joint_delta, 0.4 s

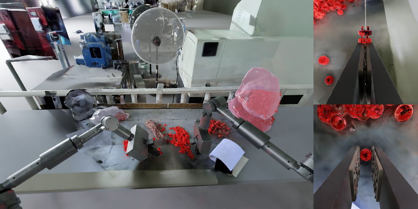R joints 145 -84 -111 -59 43 98 -57, 602 -228 12, 0 -1 -100, 100 1 0, 11. L joints 48 101 -65 -74 -59 65 47, 548 0 65, 0 -71 -71, -100 0 0, 0. Torso joints 199. Base. Camera 80 3 694, 82 0 -58, 0 -100 0

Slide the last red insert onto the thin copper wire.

R500500502490504516503494 L500500500500500500500499 B500500500
